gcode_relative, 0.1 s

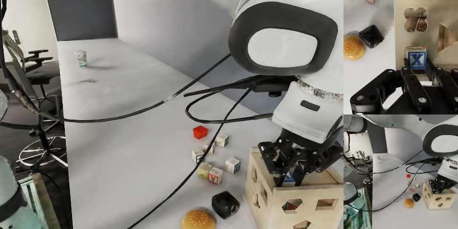R 477 -422 145, 11 15 -98, 81 -59 0, 30. Camera 110 -574 458, 52 73 -45, 81 -59 -4

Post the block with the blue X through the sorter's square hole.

G91 G1 X0.0 Y0.0 Z0.0 A0.0 B0.0 C0.0 S0.4
